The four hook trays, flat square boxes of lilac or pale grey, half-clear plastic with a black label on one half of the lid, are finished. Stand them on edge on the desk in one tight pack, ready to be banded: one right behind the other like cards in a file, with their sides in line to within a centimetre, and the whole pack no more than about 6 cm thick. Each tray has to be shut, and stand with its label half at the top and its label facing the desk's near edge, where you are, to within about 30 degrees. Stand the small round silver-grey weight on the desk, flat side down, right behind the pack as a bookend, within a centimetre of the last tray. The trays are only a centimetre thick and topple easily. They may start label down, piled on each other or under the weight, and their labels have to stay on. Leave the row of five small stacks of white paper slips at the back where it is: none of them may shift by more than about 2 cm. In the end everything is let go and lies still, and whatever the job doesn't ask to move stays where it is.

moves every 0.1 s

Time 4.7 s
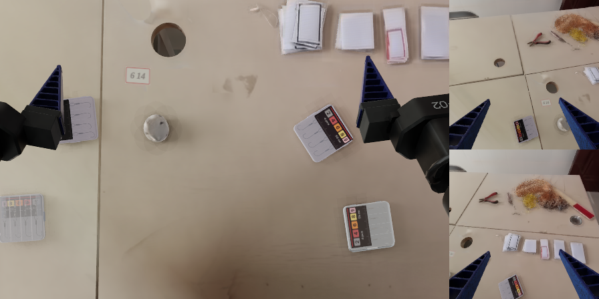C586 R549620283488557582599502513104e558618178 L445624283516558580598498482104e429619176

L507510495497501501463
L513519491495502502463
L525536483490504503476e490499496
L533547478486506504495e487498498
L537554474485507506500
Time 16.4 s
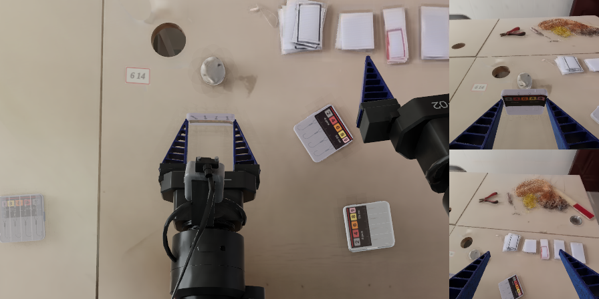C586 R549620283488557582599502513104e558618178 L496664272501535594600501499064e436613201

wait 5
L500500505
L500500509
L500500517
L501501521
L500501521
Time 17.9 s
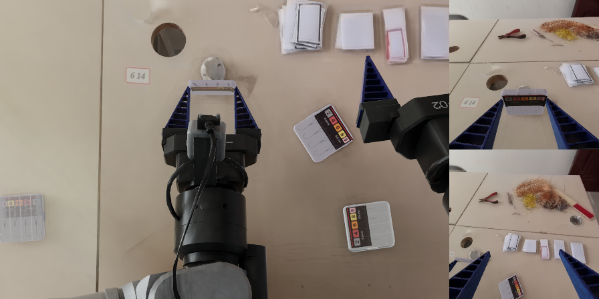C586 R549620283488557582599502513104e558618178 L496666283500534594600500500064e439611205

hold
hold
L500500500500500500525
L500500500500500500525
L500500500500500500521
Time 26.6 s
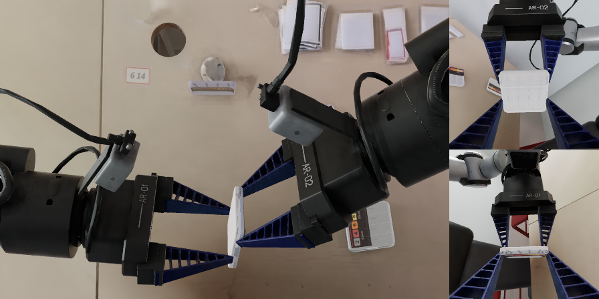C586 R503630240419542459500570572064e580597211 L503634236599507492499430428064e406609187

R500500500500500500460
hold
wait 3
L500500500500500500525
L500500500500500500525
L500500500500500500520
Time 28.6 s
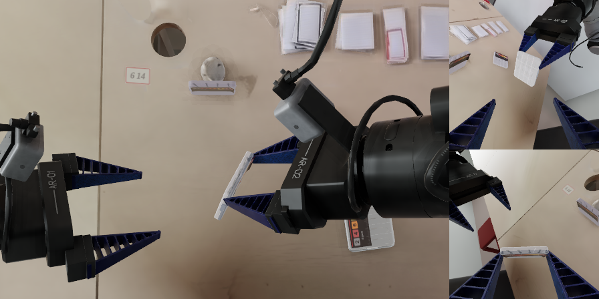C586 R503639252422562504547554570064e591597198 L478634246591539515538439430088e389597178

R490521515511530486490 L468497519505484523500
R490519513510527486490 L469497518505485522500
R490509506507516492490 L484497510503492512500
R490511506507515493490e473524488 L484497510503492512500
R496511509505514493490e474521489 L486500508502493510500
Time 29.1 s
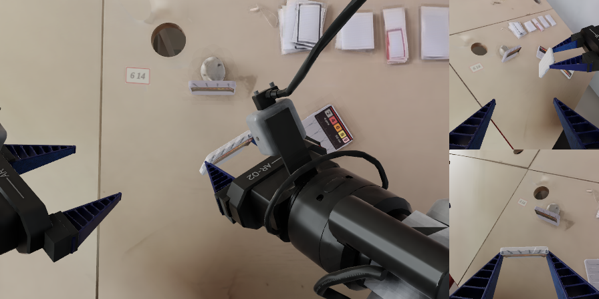C586 R500647259446572543581531550064e584606190 L465634254568564536569460440088e379583178

R490514507505519492490 L484495510503492513500e498495504
R495520519510529486490 L472500518503486520500e501500509
R488524515511532485490e427527490 L471495521505485522500
R489528519510531485490e428517500 L476496516504487518500
R490530522509529485490e431507511 L482497514504490515500
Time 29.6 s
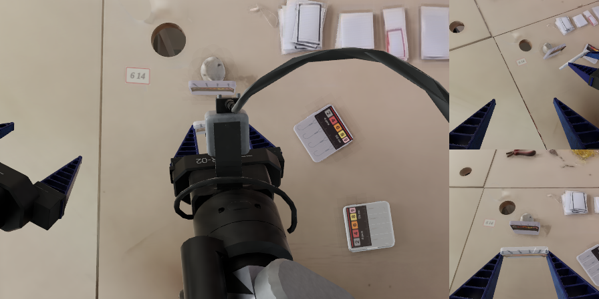C586 R497657270492569572600506506064e558616186 L450634262532579553591491459088e380583184

R493526519504514491490 L487499509502493511500
R499521516501502496490 L493499506501495507500
R503510510e504496514 L497500503501497504500
R501502504e504496511
R500499502 L502500499
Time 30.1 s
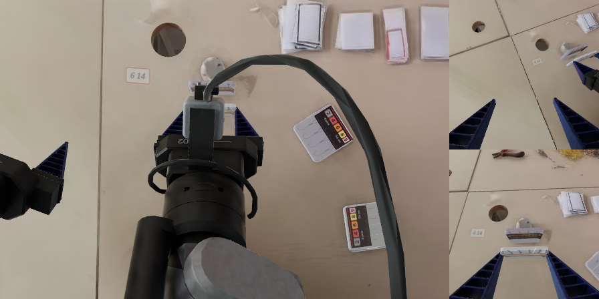C586 R496663275501567574600500499064e550615192 L446634265520581556594501465088e382585189

hold
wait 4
R501502504
R501504507
R501505511
R500507513e505492521
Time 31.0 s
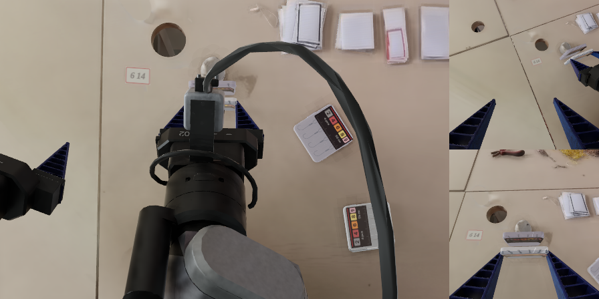C586 R496666278501567574600500499064e550614194 L447634265520581556594501465088e382585189

R499507509e507491522
R501505507
R499504502
hold
hold
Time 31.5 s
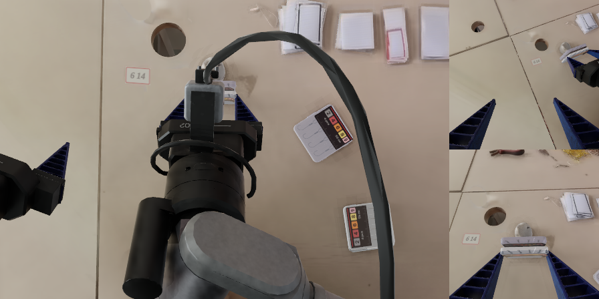C586 R496668280501567574600500499064e551612199 L447634265520581556594501465088e382585189

hold
R499500500499500500524
R500500500499500500524
R500499500500500500520
hold
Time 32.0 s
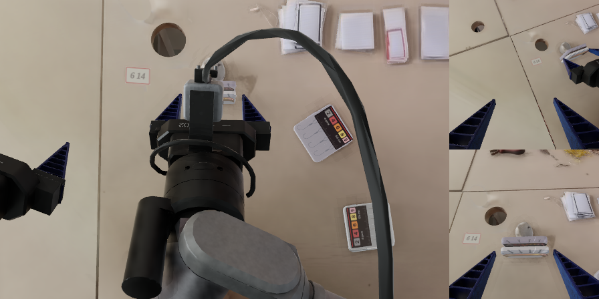C586 R496667280501567574600500499087e552612199 L447634265520581556594501465088e382585189

hold
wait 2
R500492491
R500484482
R515483480490508507500
R531485482479517513500e516495509
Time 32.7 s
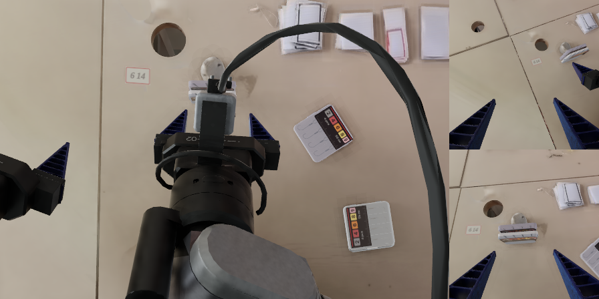C586 R500663272503576565599505490087e554613198 L447634265520581556594501465088e382585189

R543488494476523516500e517490518
R544491502475523516500
R547498503474524516500
R547502503474525516500
R547508501473525516500e522480525
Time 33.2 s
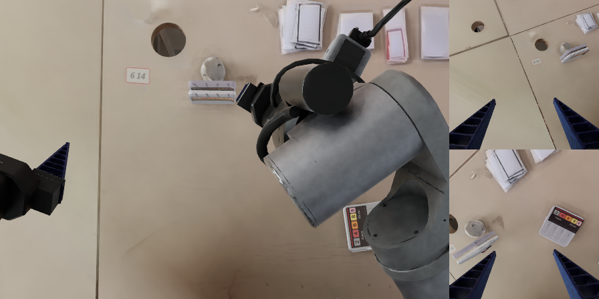C586 R522662270495598520582515445087e560607207 L447634265520581556594501465088e382585189

R547510501473525517500e525474528
R546511503474524514500
R540513501475522514500
R529510500482516511500
R522506499487512507500
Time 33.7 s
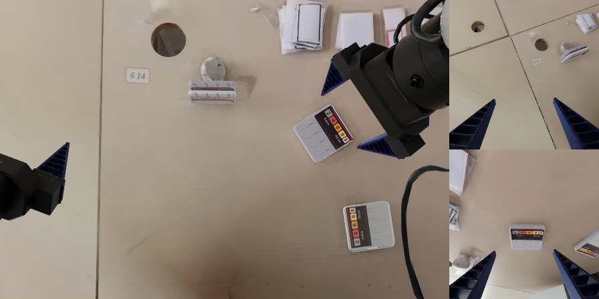C586 R542668271473595484555502416087e567594221 L447634265520581556594501465088e382585189

R508502500494506504500
R503500501
hold
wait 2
R498507499
R497513498500499499500
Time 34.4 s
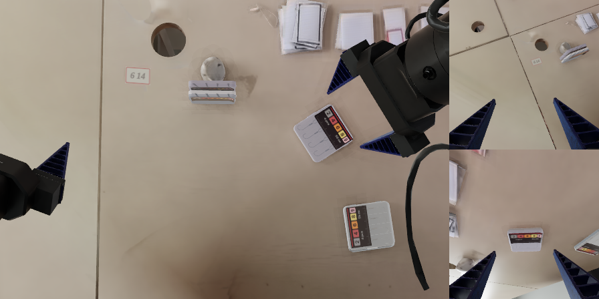C586 R543670271470594483552501414087e566591223 L447634265520581556594501465088e382585189

R495520495
R494523496
R495519496
R496513497
R498506499
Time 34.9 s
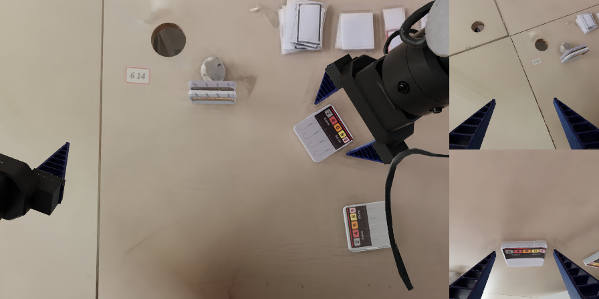C586 R541679269471594482552500415087e563591224 L447634265520581556594501465088e382585189

hold
hold
hold
R501500501500499500460
R501500501500500500460
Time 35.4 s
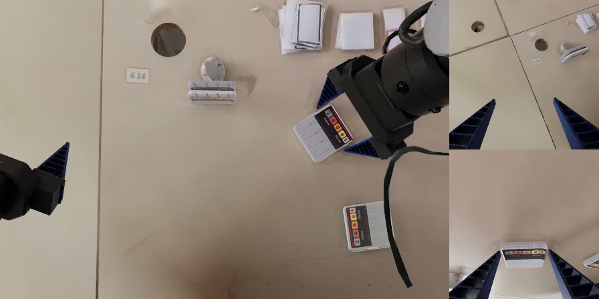C586 R541679269471594482553500415068e562591225 L447634265520581556594501465088e382585189

R500500500500500500460
R500500500500500500460
R500501499500500500460
R500501499500500500460
R500488499
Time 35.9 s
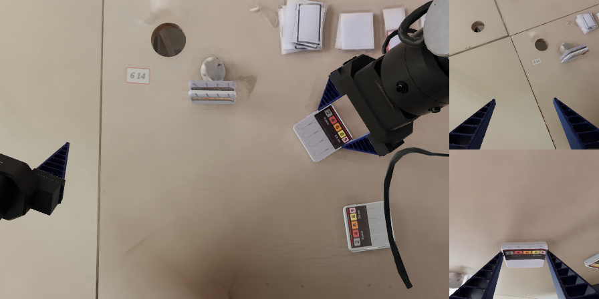C586 R540678269471594482553500415064e563592223 L447634265520581556594501465088e382585189

R499475499501499499490
R486474502515492492490
R472479501527486486490
R459483496534480482490e510538449
R452483495538477480490e508529454
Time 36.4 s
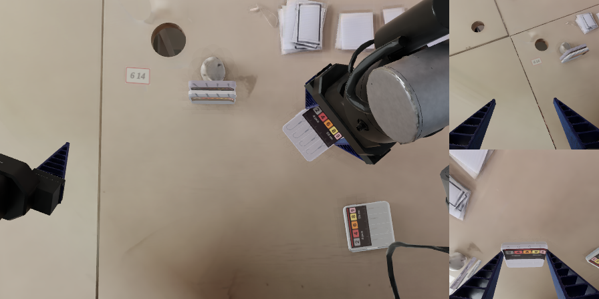C586 R533669270493599510567513427064e567604209 L447634265520581556594501465088e382585189

R448485492539476480490e503522461
R449488490534477482490
R456490492531479482490
R456491492531480483490
R456492489530480483490
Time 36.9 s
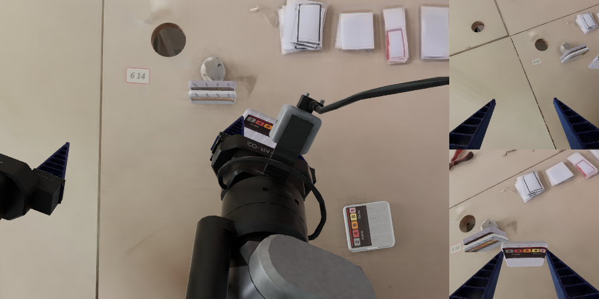C586 R512662268509571570593518469064e565612196 L447634265520581556594501465088e382585189

R457493489529481482490
R461498494528482482490
R464501498526483483490
R480510507515490489490
R493517515505496496490
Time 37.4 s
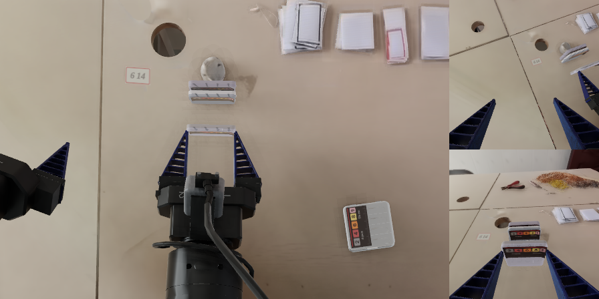C586 R496663268501536593600501498064e556614193 L447634265520581556594501465088e382585189

R501509513
R500501504
R498498501
R498498501
R499498501
R499498501
hold
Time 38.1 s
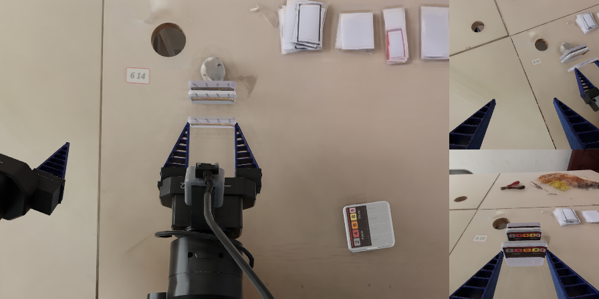C586 R496664270501535594600501499064e555614195 L447634265520581556594501465088e382585189

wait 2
R500501505
R500502509
R501504512
R501506513
R501507509
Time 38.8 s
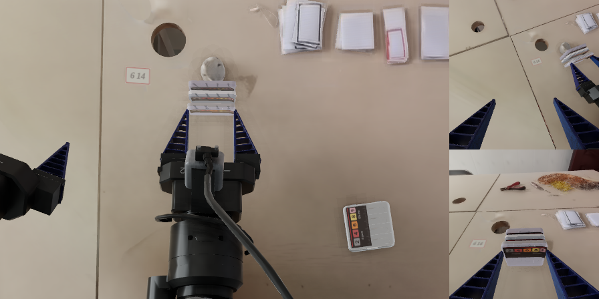C586 R496666275501534594600501499064e554613196 L447634265520581556594501465088e382585189

R501507505500500499490
R500505502
hold
hold
hold
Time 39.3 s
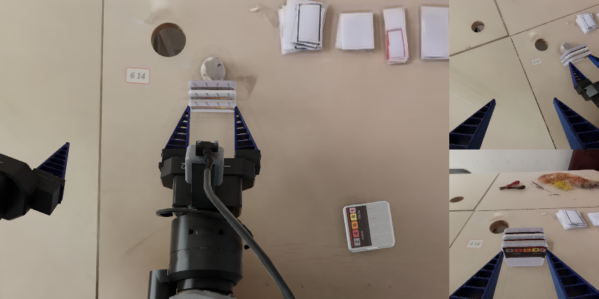C586 R496667276501534594600500499064e553613197 L447634265520581556594501465088e382585189

R500500499500500500525
R500500499500500500525
R500500499500500500520
hold
hold
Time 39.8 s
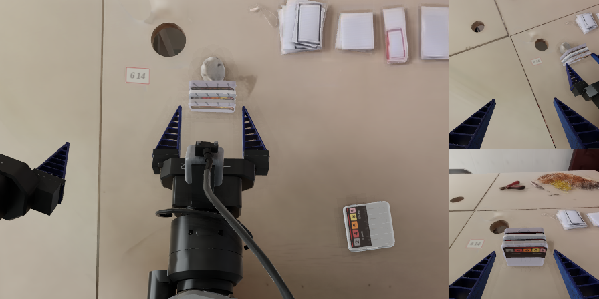C586 R496667276501534594600500499087e554613197 L447634265520581556594501465088e382585189

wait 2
R500496488
R500492476
R510495467490490491500
R521497464482481482500
R527496469480478480500
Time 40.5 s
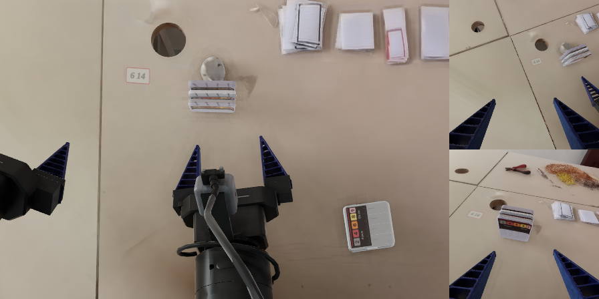C586 R503666262493551586597482518087e568610197 L447634265520581556594501465088e382585189

R525497475479476479500
R528497479479476478500
R529496481479476479500
R529497482479476478500
R530497482480476478500
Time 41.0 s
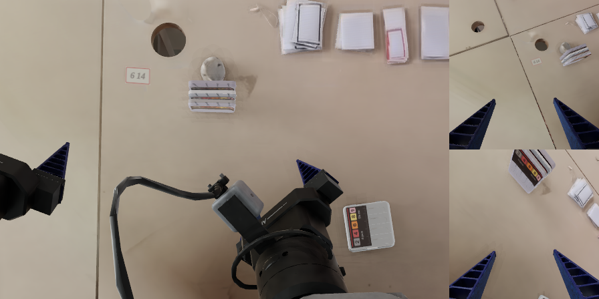C586 R519668248491585552564465569087e584594210 L447634265520581556594501465088e382585189

R530497482480476478500e507472523
R532498482480476477500
R531499483479477477500
R533500483479477477500
R530500483480478478500
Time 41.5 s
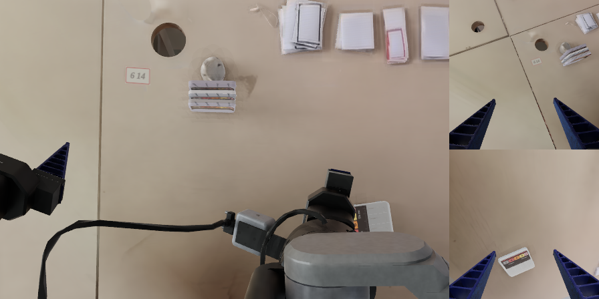C586 R536668237516597516512482598087e583583221 L447634265520581556594501465088e382585189

R529501483482479479500
R521501488487484485500e482487518
R515500492491490490500e485485516
R508499499496495495500
hold
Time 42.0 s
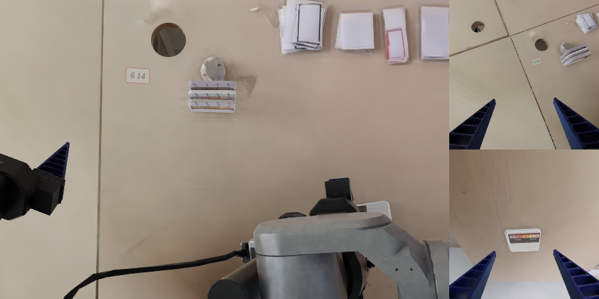C586 R545668232534594504489499599087e576579228 L447634265520581556594501465088e382585189

hold
hold
R503506500
R506513500499499500500
R510520499
R512524499e501503498
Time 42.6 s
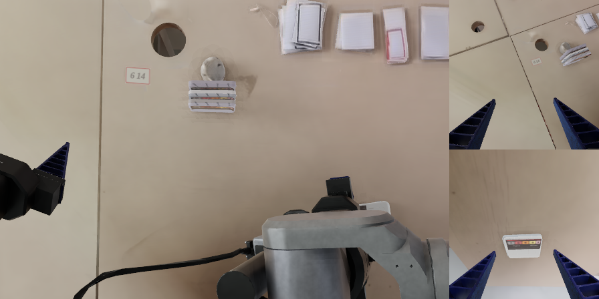C586 R547674232533594504488500599087e576580227 L447634265520581556594501465088e382585189

R510520498e499501500
R508513501
R503507501
R501503500
hold
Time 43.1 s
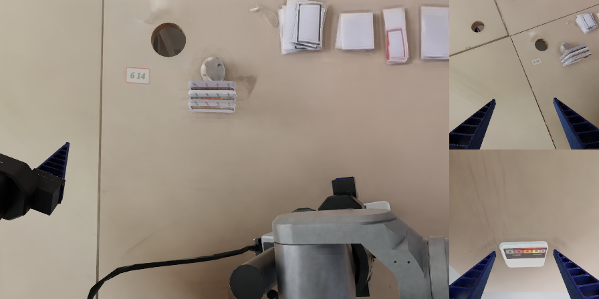C586 R549679232534594504488500599087e576580226 L447634265520581556594501465088e382585189

hold
hold
R499500499500499500460
R500500499500499500460
R500500499500499500460
